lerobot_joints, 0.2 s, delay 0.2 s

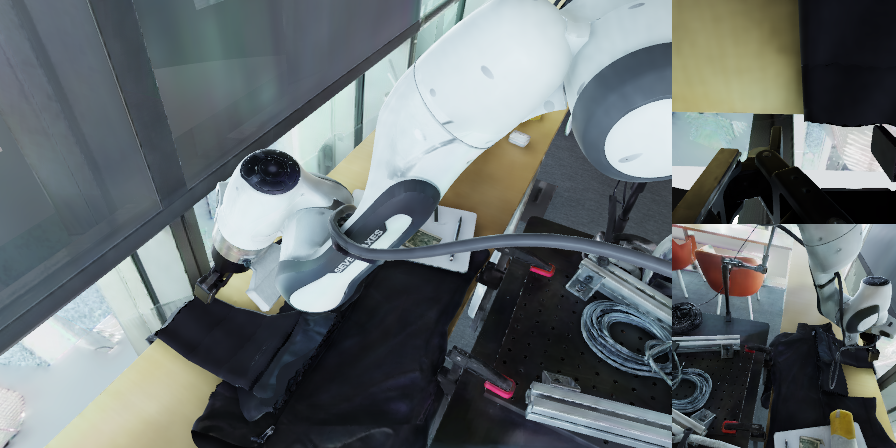R joints 23 57 -7 -88 -14 169 30, 755 231 103, 44 2 -90, -6 100 -1, 67. Camera 298 551 747, 40 -60 -69, -83 -55 0
{"j1.pos": 22.6, "j2.pos": 56.6, "j3.pos": -6.7, "j4.pos": -88.0, "j5.pos": -14.4, "j6.pos": 169.1, "j7.pos": 30.0, "grip.pos": 76}

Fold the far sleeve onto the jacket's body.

{"j1.pos": 21.6, "j2.pos": 59.1, "j3.pos": -5.3, "j4.pos": -84.8, "j5.pos": -13.8, "j6.pos": 167.4, "j7.pos": 29.0, "grip.pos": 75}
